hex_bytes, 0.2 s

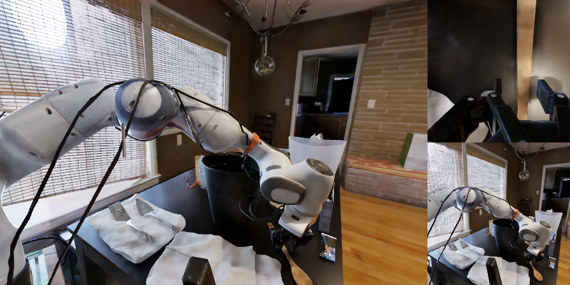R 249 487 557, -7 96 28, 100 5 9, 45. Camera 510, 0 21 98, 100 -1 0

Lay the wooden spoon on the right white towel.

7FA7FF8188008008007E6
